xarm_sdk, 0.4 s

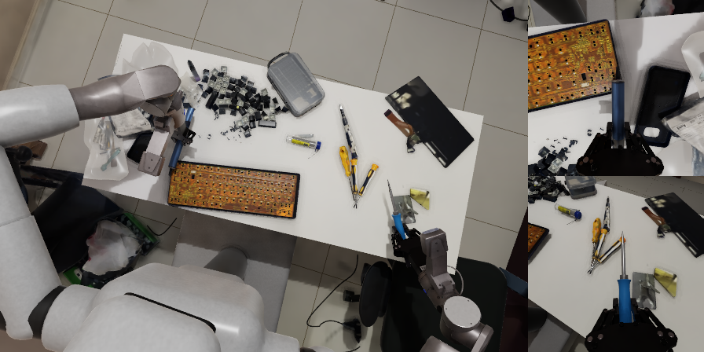R 267 -437 71, 60 35 -72, 49 -87 -2, 19. L 365 179 58, -20 6 -98, 10 99 4, 19. Camera 238 -92 1024, 9 3 -100, 23 -97 -1
right.set_servo_cartesian([267.5, -436.8, 71.3, -178.5, -44.3, 28.2])
right.set_gripper_position(233)
left.set_servo_cartesian([364.9, 178.9, 57.8, 177.4, -11.9, 175.1])
left.set_gripper_position(235)

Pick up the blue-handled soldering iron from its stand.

right.set_servo_cartesian([271.2, -373.8, 80.2, -176.0, -37.1, 34.5])
right.set_gripper_position(0)
left.set_servo_cartesian([365.6, 160.1, 67.6, 179.1, -7.0, 185.6])
left.set_gripper_position(0)
